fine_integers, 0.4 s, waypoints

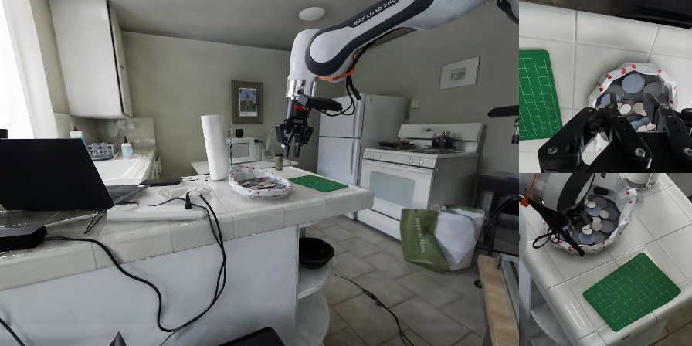R 623 102 147, 14 5 -99, 31 95 9, 38. Camera 230 694 237, 65 -73 -21, -75 -67 -2
62328,10200,14719,4827,29733,1123,3804

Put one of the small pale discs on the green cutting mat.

75832,8568,17586,7141,29617,480,3794
